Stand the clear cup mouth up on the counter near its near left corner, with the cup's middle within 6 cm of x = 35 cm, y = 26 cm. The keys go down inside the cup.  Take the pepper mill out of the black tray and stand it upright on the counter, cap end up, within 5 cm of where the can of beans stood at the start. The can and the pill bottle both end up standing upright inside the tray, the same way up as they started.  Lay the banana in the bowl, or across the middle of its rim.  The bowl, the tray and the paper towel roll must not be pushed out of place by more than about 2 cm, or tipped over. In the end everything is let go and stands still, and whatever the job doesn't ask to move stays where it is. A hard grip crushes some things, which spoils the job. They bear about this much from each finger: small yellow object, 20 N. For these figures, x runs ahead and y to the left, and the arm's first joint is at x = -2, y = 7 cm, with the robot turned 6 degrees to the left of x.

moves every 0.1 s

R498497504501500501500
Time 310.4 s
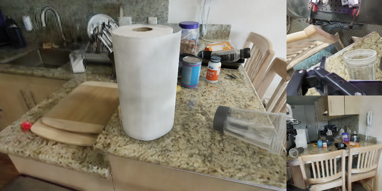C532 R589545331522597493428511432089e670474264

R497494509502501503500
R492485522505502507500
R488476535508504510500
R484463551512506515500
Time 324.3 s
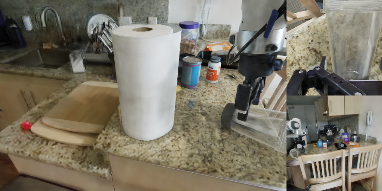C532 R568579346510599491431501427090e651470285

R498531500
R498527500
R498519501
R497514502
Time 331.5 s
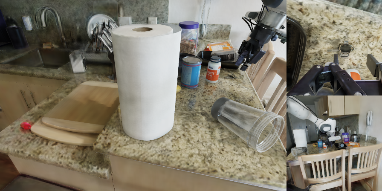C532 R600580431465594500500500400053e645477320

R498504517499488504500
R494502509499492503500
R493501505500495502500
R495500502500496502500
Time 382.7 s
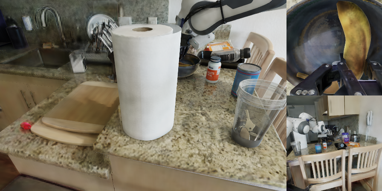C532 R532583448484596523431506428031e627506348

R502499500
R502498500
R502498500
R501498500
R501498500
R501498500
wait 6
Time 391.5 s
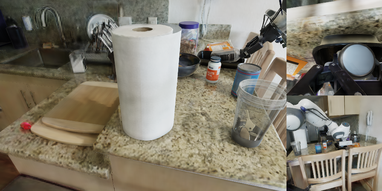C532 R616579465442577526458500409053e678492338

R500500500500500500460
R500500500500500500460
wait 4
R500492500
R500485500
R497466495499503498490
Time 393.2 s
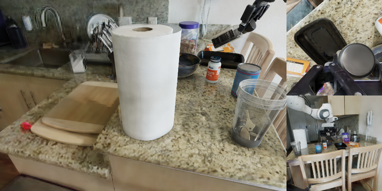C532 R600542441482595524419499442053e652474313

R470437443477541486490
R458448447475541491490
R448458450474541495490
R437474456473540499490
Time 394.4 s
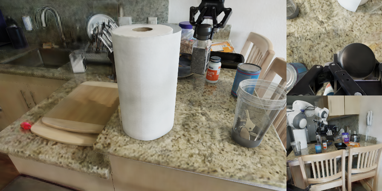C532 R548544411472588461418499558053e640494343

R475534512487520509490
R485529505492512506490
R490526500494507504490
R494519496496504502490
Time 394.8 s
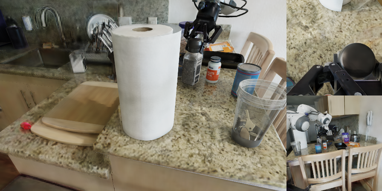C532 R543556414462583459426500567053e642498347

R496513495497503502490e499496496
R497508496498502502490
R499504496
R500502497
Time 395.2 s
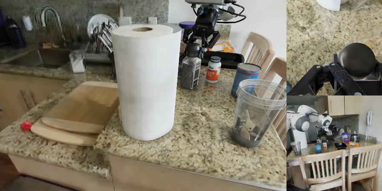C532 R542560414460581458428500569053e642498347

R501502496
R501502496
R501502496
R501502496
R501502496
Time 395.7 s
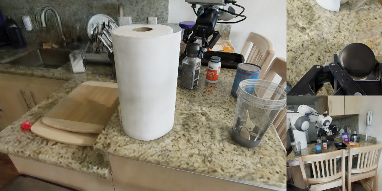C532 R542560414459581458428500570053e642497347

R501502496
R501502497
R500502497
R500502498
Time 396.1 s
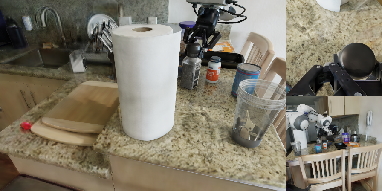C532 R543560413459581458428499569053e642496346

R500502498
R500502498
R500502499
R500502499
R500502499499500499523
R500502499499500499523
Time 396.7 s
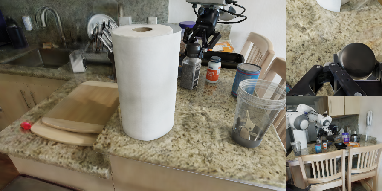C532 R542560413459581458428500569057e642496345

R500502499499500499523
R500500500499500500516
R499495502500500501507
R499494503
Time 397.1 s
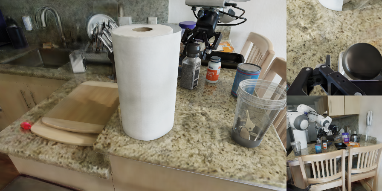C532 R543562412461581457427501569076e642496345

R499494504
R499494503
R499495503
R500497501
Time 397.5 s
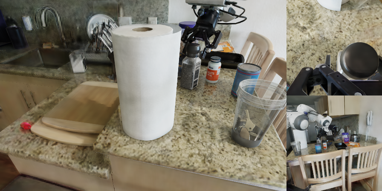C532 R543560413460581458428500569076e642496345

hold
hold
R502493501
R504485503
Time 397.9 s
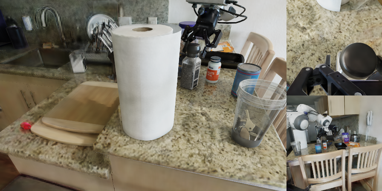C532 R543559413459581458428499569076e642496345

R508468507500499499500
R512454511
R517460512507498492500
R520472513513497486500
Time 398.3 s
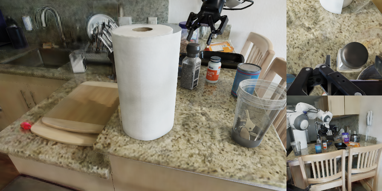C532 R547548416462583460426498567076e641496345

R526488511522493479500
R531496509528489473500
R542499509531482474500
R551500509532475476500
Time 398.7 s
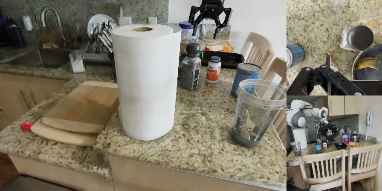C532 R554546420485597480417498556076e638492339

R554515509531472480500
R554532509530472483500
R546546504526477486500
R539553499523481488500
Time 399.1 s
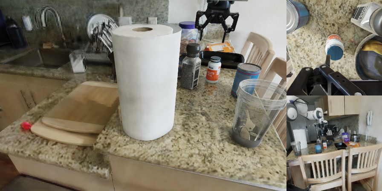C532 R564552425499600506406497533076e641483328

R531545495517487490500
R525533494513491492500
R519517495509495495500
R515506497507497497500
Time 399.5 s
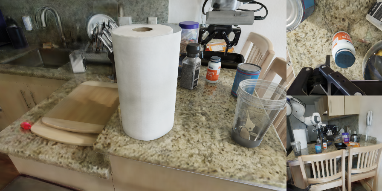C532 R568563424504599516403499525076e642479322

R513500499505498498500
R511498500504498498500
R510499500503498498500
R508499500503498498500
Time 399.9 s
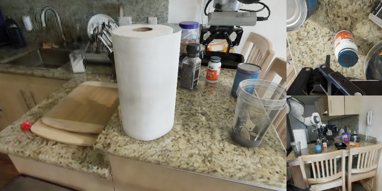C532 R569563424504598518403500524076e642478320

R507500500503499498500
R504500500
R502500499
hold
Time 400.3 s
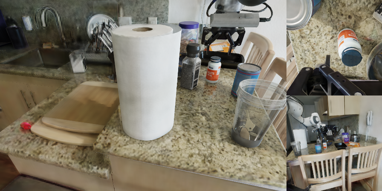C532 R571563423506598521403501523076e642477318

hold
hold
hold
hold
R498500501
R498500501
R498500501
R498500501
R498500501
R498500501
R498500501
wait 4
R499509503
R499518505
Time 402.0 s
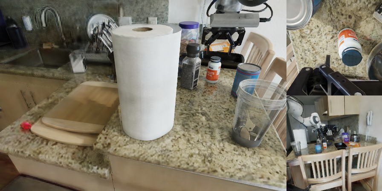C532 R571563424506598521403501524076e642477319

R500532507
R500542509
R501542507
R501536505
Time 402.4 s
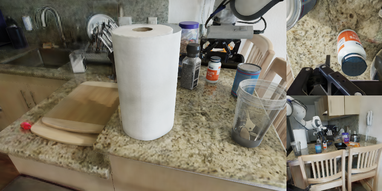C532 R571573427506598521403501524076e642480323

R501522501
R501510499
R501502497
R502500497
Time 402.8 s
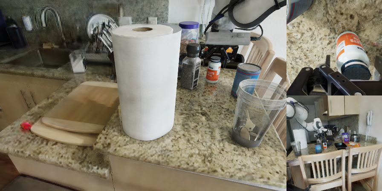C532 R570578427505598520403500524076e642481326

R502499497
R502499497
R503500497
R503500497
R503499497
R503498497
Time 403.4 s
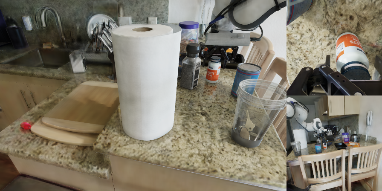C532 R570578427505598520403500524076e642481326

R503498498
R502498499
hold
hold
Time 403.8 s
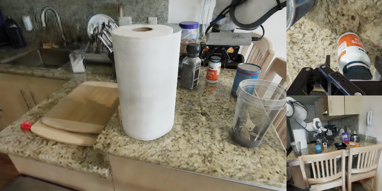C532 R571577426506598521403501524076e642480325

hold
hold
R500501500499500501460
R499501500499500501460
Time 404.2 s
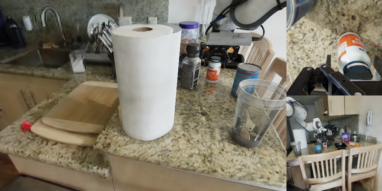C532 R571577427506598521403501524069e642480325

R499501500499500501460
R499501500499500501460
R498501500499499501460
R498501500499499501460
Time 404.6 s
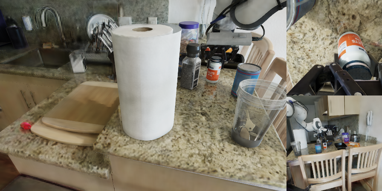C532 R572577427506598521403501524051e642480325

R498501500499499501460
R498501499499499501460
R498501499
R498501499
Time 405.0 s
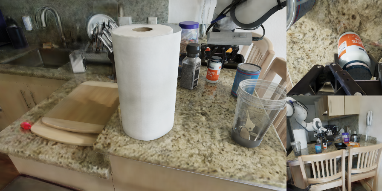C532 R572577427505598521403500524051e643480325

R498501499
R498501499
R499494500
R499486500
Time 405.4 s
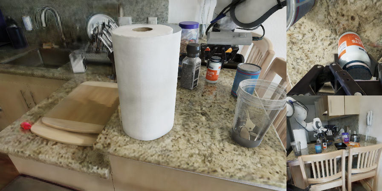C532 R571577426504598520403500523051e643480325

R503471505500498500490
R508457510500496499490
R522455523501490498490
R533459533501484498490
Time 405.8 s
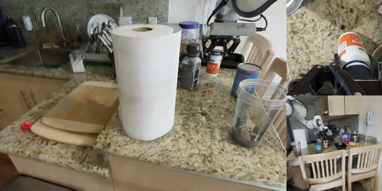C532 R572569430501598521401498516051e644480324

R546468547500476498490
R555475558499470498490
R559482566499467498490
R557488571498465499490
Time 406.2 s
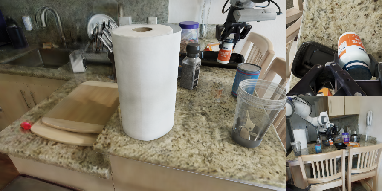C532 R590562447497597523401500486051e649481328

R549491567498467499490
R542491563497469500490e515535549
R530494552497474500490
R523497543498479500490
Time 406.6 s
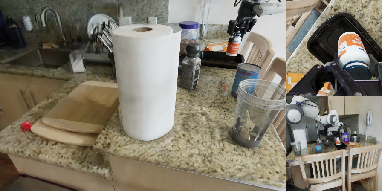C532 R604561464491598520410501456051e655488339

R512515529498486500490
R506532519498492500490
R502539511498496499490
R501539508
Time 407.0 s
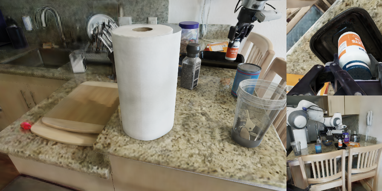C532 R606570468487598516415497448051e657494345

R502530507
R503522506502500497490
R504511505503500496490
R505503504503500496490
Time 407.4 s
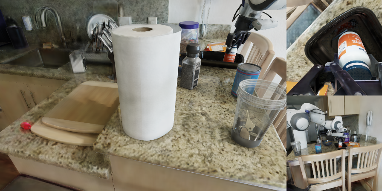C532 R605576469485598516415496448051e658496347

R506502503502500495490
R506502502502500495490
R506502502502500495490
R506502502501500495490
